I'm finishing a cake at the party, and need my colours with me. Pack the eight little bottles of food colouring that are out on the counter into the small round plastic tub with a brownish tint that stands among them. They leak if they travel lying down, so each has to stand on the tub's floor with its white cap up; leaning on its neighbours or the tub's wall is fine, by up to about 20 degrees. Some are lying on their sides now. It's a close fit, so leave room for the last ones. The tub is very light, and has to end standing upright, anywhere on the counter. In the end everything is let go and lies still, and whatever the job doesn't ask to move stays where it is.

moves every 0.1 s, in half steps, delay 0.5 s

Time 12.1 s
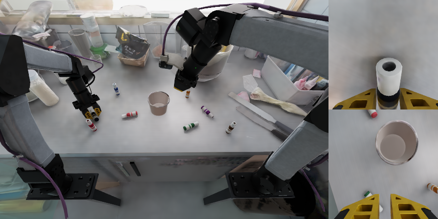C552 R509584341461591513525497597007 L416633341514596475578505563019

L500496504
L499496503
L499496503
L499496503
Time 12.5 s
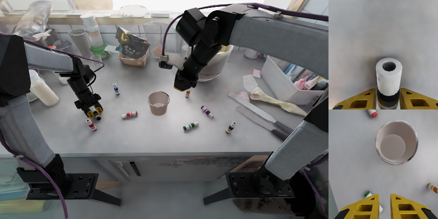C552 R509584341461591513525497597007 L417634343516596478578502563019

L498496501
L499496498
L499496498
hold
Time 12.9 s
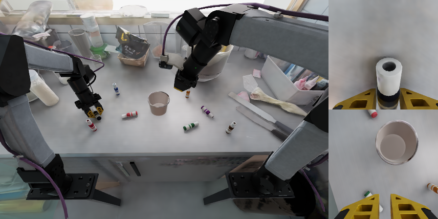C552 R509584341461591513525497597007 L417634344517596478577501563019

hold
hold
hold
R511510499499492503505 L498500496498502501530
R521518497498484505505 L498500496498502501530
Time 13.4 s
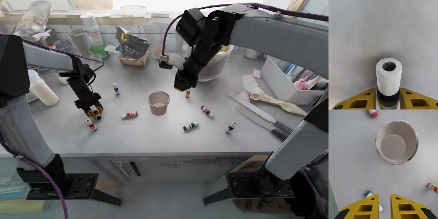C552 R509584341461591513525497597007 L417633344517596480577500563019

R533536491497468508511 L486470511488502493521
R547548486498458510509 L471440527476500483500
R571560477502442517523 L463466543472502478500
R590564470505430524519 L456518533464502475500
R596578464507424528513 L473558491458504478494
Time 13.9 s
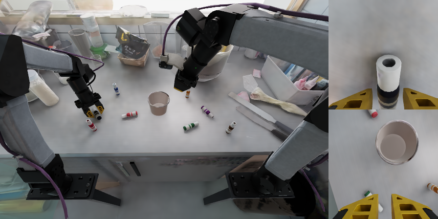C552 R510585341461591512524498597010 L417633344517596480577500563036

R588588466509422531500 L489560478463506483494
R560596468510426531500 L501532479476504487500
R540602472510432529500 L502514490487504491500
R516592479507446523500 L500510491489502492500
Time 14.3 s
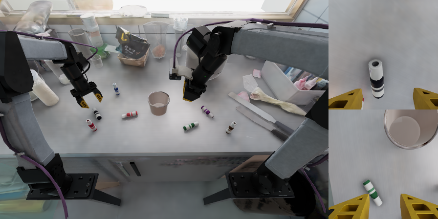C552 R520597339460592498508506599032 L413625354522596480577496564047

R506574481505458520500 L499512489488500493500
R500538487505472515500 L499512489488500495500
R498518487504484513500 L498514492488500495500
R499508485500490509500 L497514490489500496500
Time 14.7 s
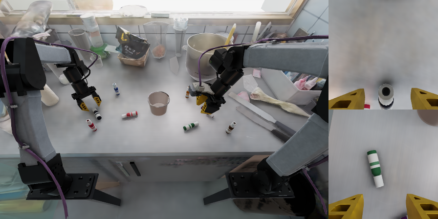C552 R536611336454587484478507597040 L411632353527591467578500563042

R500508482495494509500 L498512492492500497500
R502508481495496507500 L499504494
R502508481492498506500
R500508482493500504500
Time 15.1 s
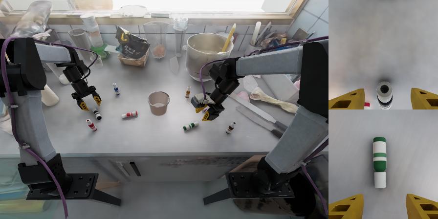C552 R538622335453585477459502591040 L411632353528590466578499562042

R500504487
R500502491
hold
hold
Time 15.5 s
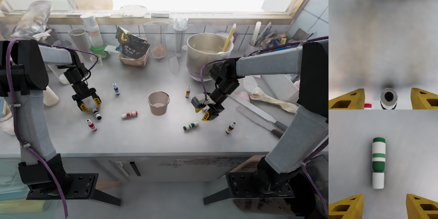C552 R538622335451584477457500590040 L411633352529588462578501562042

hold
R498522496
R496542495
R494554496
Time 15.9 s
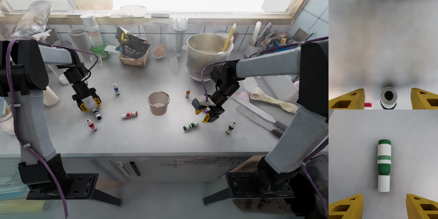C552 R538623333450583475457502590040 L411633352529588462578501562042

R493554504503502501500
R491538509505504502500
R493526512505504502500
R491512513
R492506511
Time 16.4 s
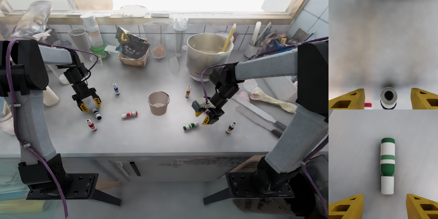C552 R538626332450583473457503590040 L411633352529588462578501562042

R494502505
R493502504
R495502503
R496502502
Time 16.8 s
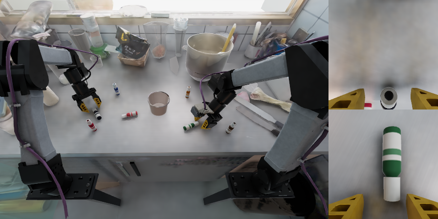C552 R538632331450583474457502590040 L411633352529588462578501562042

hold
hold
hold
R499500498500500500469
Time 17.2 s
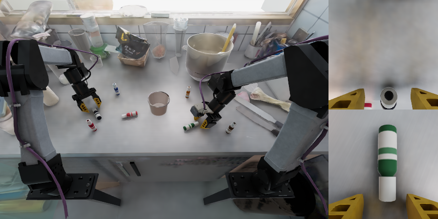C552 R538633332449583475458501591040 L411633352529588462578501562042

R499498498500500500469
R498498496500500500483
R498498496500498500494
R499488498500498500494
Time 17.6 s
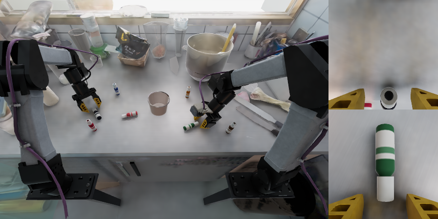C552 R538633333449583476459502591040 L411633352529588462578501562042

R501480497500500500494
R502450499
R501420497
R491372504515492486490
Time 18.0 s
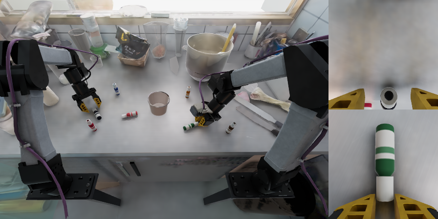C552 R538633333449583475459502591015 L411633352529588462578501562042

R480334510532484475490
R469322510546478462490
R473332504548478452490
R476362505546482444490
R478384511546486440490
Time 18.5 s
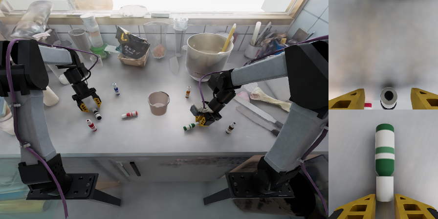C552 R537630332450583474459504591015 L411633352529588462578501562042

R476402519551488440490
R473420527552488437490
R470442535553488436490
R468450540556488437490
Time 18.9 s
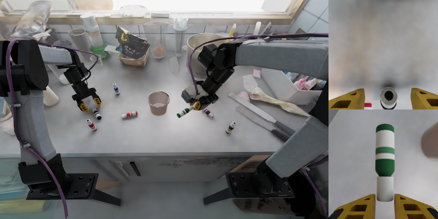C552 R526604335462592489445487582015 L411633352529588462578501562042

R467456543560488440490
R467458547564486440490
R470466548565486442490
R471470550568484443490
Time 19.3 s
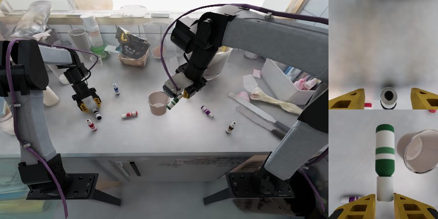C552 R513588336482598509431481570015 L411633352529588462578501562042

R475478550568482443490
R475480550570480443490
R483482548568480447490
R487480546566480452490
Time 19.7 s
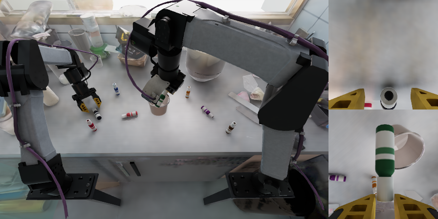C552 R499584339503595532419484556015 L411633352529588462578501562042

R493476546558484463490
R496476542549488472490
R498470537538492482490
R500466531532496489490
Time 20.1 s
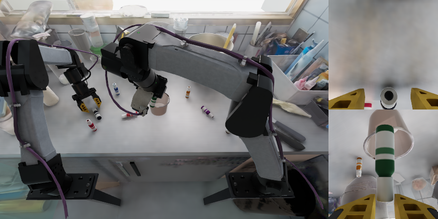C552 R491588341519581555410492543015 L411633352529588462578501562042

R502464526527498491490
R504466522522498491490
R505468520521498492490
R506468517519500493490
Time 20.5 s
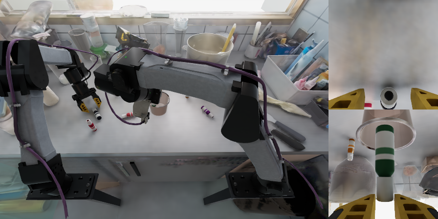C552 R489590343525567570406500533015 L411633352529588462578501562042

R505472515517500494490
R506474513515500495490
R504478509512500497490
R503484505508500498490
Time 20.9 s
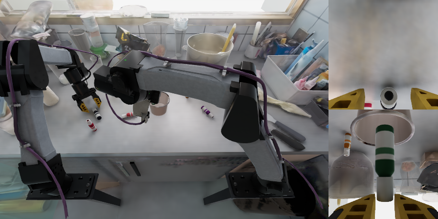C552 R488590345525563573405500532015 L411633352529588462578501562042

R504490503
R501492502
R502496499
R501496497
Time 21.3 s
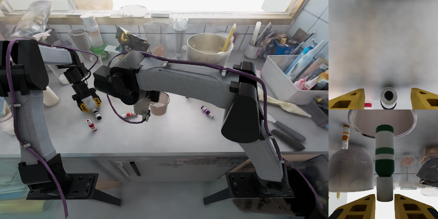C552 R489588346526558577405501532015 L411633352529588462578501562042

hold
hold
hold
hold
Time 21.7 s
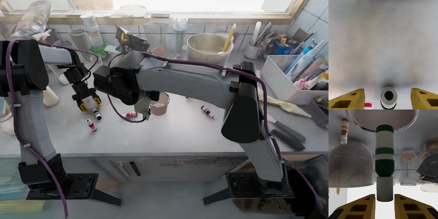C552 R489587347527556579405501532015 L411633352529588462578501562042

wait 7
R512500530496502502490
R524502559492502502490
R528504580490502503490
R536506596489502505490
R521526570491500504490
R500544536494496505490
R486552513496494506490
R479550503496494506490
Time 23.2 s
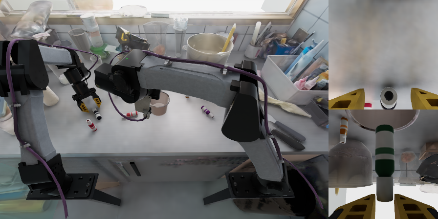C552 R490586350527557578405502532015 L411633352529588462578501562042

R480528505500496509490
R480510505501498511490
R484504503500498509490
R487504502499498507490
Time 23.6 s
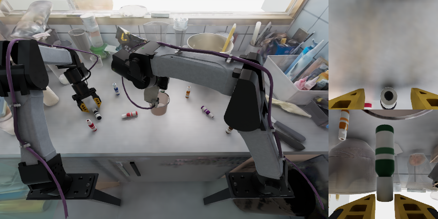C552 R497590361531559575406505535015 L411633352529588462578501562042

R490504503499498507490
R490504503499498507490
R492504502
R494502501
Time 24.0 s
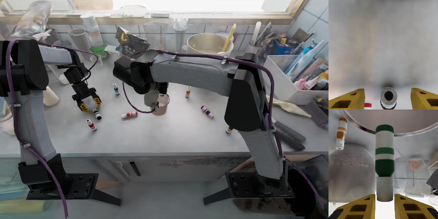C552 R496595361530559575406505534015 L411633352529588462578501562042

hold
hold
hold
R500510500
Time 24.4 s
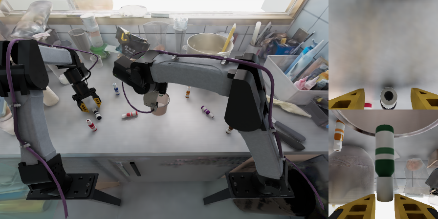C552 R495595361528560575406503533015 L411633352529588462578501562042

R499522503
R500544504
R501558506
R500568509
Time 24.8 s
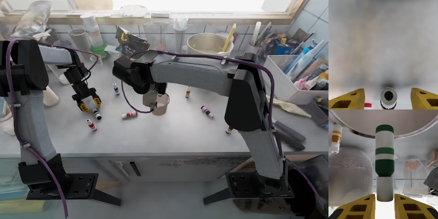C552 R494595361527561575406502533015 L411633352529588462578501562042

R499566512
R496562515
R496560515
R496552515
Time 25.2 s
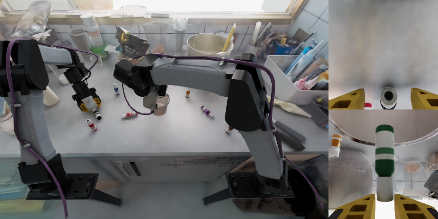C552 R495599361528561574406503533015 L411633352529588462578501562042

R498546514
R503538512
R507536510
R509534509497502495490
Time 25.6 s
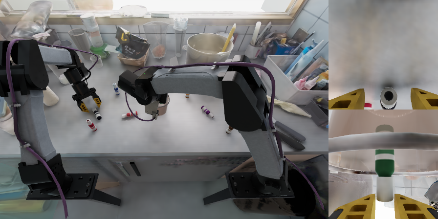C552 R495608360527561575405503532015 L411633352529588462578501562042

R509530509497502495490
R509528509497502495490
R509528509497502495490
R508528507496502493490
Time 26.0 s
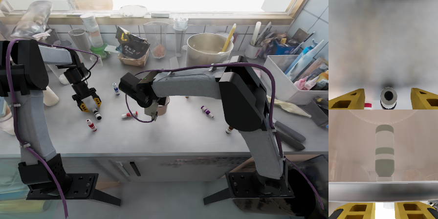C552 R494611361525560576405499531015 L411633352529588462578501562042

R506526504496502493490
R503524501497502495490
R502516499
hold
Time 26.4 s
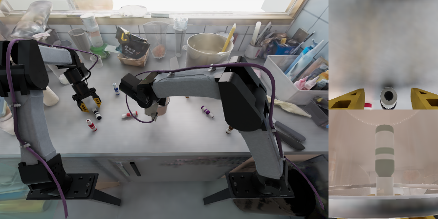C552 R494611361524560576405499531015 L411633352529588462578501562042

hold
hold
hold
R498496501
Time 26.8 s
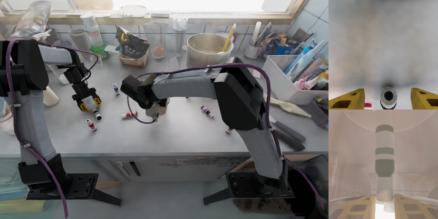C552 R495615362526561575405502532015 L411633352529588462578501562042

R498496501
R498496501
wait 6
R500500500499500498514 L500500500500500500467
R502500499499500498508 L500500500500500500467
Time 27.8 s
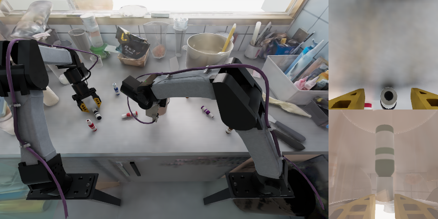C552 R495615362526561575405501532015 L411633352529588462578501562042

R502500499499500498506 L498498501500500500483
L500498500500500500495
R504484498 L500490500500500500495
R502468499 L500480500500500500494
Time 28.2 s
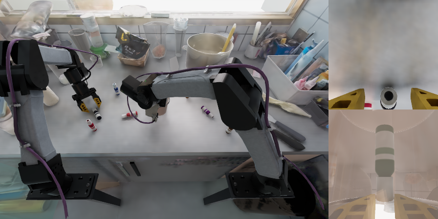C552 R495615362526561575405501532016 L411633352529588462578501562034

R502434499 L500450500
R502404499 L499420498
R523412487490512516500 L517380489513504509490
R546428475479526530500 L536346478528506515490
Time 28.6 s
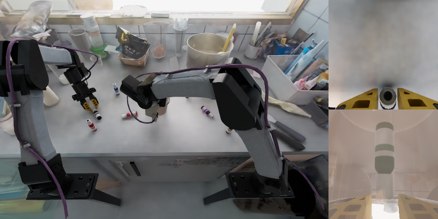C552 R495615362527561575405502532023 L411633352529588462578501562015

R577448458468536540500 L561328470543508524490
R595448449464542549500 L583334464546510526490
R611446435465544555508 L596366460545508529490
R622456421463544556508 L600398463544504530490
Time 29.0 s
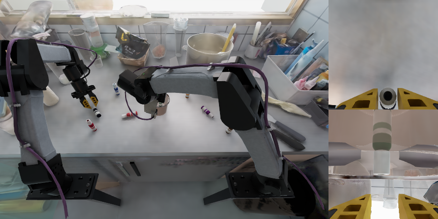C552 R494608363527561575406502533023 L410629354529589464578499562015

R626472412461544557509 L606420466546500531490
R623484411460542560505 L610428480552498530490
R624492408460542560507 L616436486561494528490
R622496407462540559505 L618442491565492528490
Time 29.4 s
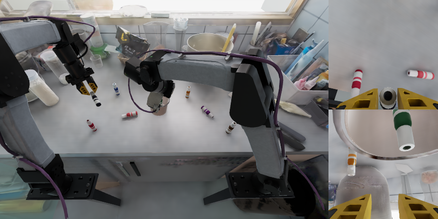C552 R504602360528573562413493549025 L421603353518598487583492555015

R615500408463538560505 L622452494569490527490
R610506406463536560500 L623456500572490525490
R602514408463536560500 L626460508578490524490
R592518411463532560500 L630468517581490525490
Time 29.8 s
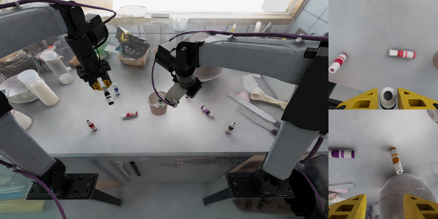C552 R527597350522588542431484571035 L443589345504600507589494544015

R575526417464530562500 L623488520584492526490
R562530421464526564500 L612498521584494526490
R537532431470522561500 L585498523581494521490
R516530441475518559500 L570492526577496516490
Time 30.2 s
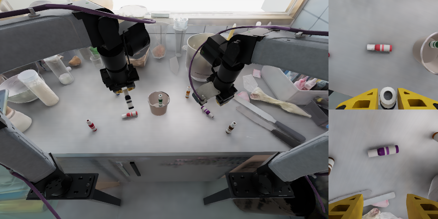C552 R552597339508597522457483589041 L465583337490594534593497536015

R492520455484510550500 L544488527565496511490
R479514466489504541500 L530486525554498507490
R472508474493498532500 L518482523540498500490
R472506478494496525500 L509486518529498499490
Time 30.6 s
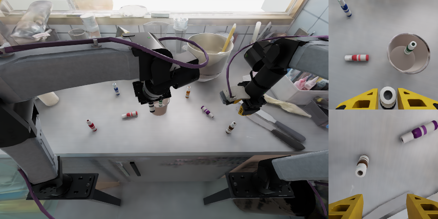C552 R571603330488599505487493599041 L486586334479575562595502530015

R472502480496496520500 L507492514521498501490
R474500479495496518500 L505498511516498501490
R475500481497496517500 L504498509514498502490
R477500480497496517500 L506500508514500502490
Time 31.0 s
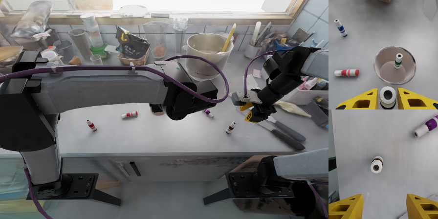C552 R576606325472596500498500600041 L493587335475557578596501529015

R481500483496498515500 L505502506511500504490
R486496489498498510500 L504504503508500503490
R490494494501500506500
R494496496
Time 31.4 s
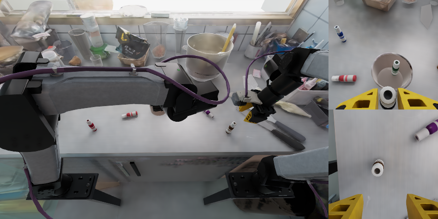C552 R575607325469595499498500600041 L494585336475552581595499530015

R497498499
hold
R501496502
hold
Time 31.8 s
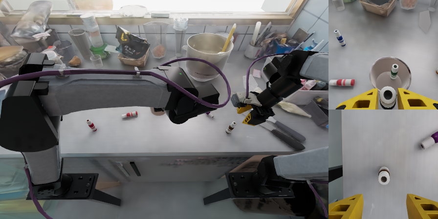C552 R573607323463593496496503600041 L494586337474548584595499530015

hold
hold
hold
hold
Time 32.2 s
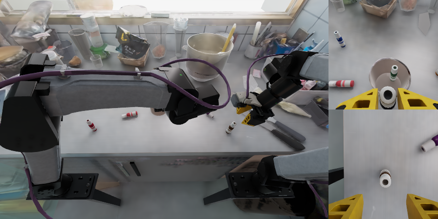C552 R572607323462592496496503600041 L494585337474547584595498530015

R495522503 L488502530
R488544503 L476504561496500502490
R487556504 L470502584
R489554514506500499500 L466486599498498496490
R493540523511502499500 L473476595501502493490
R495532527511502499500 L481468589502506490490
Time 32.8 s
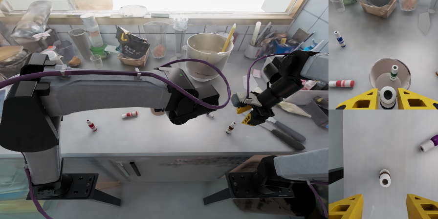C552 R572607323462592497496502600041 L494586337474547584595498530015

R497520526508502498500 L494484561501508488490
R498514523506502499500 L504500536503508488490
R498510519 L513510514503508488490
R498510514 L514510506502508486490
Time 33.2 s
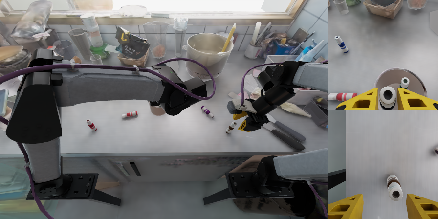C552 R571614320462592494496505600041 L488591349468547582594506533015

R498510514 L515492508502506486490
R498510514 L514488506499506485490
R498510510 L512488503497504486490
R499508507 L510486502498504487490
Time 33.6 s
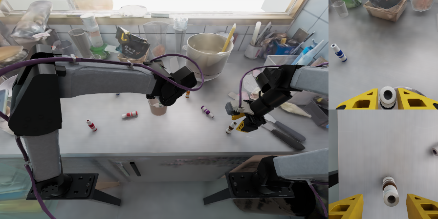C552 R570616321462593497496502600041 L484595358467547582594508533015

R499504503 L508484503499504489490
L508484503499504489490
L506482504500502491490
L504480503501502493490
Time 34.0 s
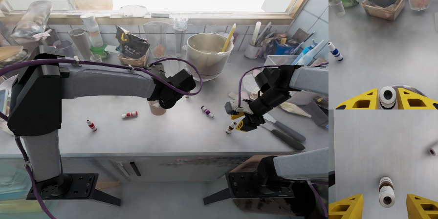C552 R570616322462593498497501600041 L485597358469546583595506532015

L501480502502500495490
L501482502
L501490502
L501496502
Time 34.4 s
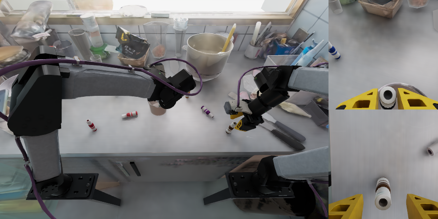C552 R570617323462593498497501600041 L486598358471548583595505531015

L501496502
L501496502
L503496501
L501496502
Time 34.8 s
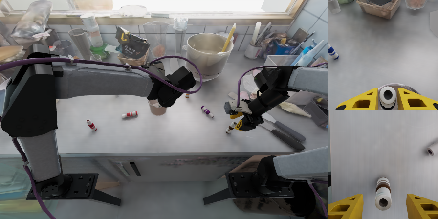C552 R570617323462593498497501600041 L486596358473548583595502530015

hold
hold
hold
hold
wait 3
